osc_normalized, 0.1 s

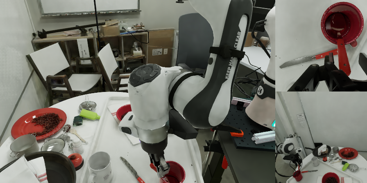R 409 221 144, -13 -5 -99, -46 89 1, 45. Camera 434 572 638, 9 -85 -52, -99 -10 0

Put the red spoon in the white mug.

[0.000, 0.000, 0.000, 0.000, 0.000, 0.000, -0.08]
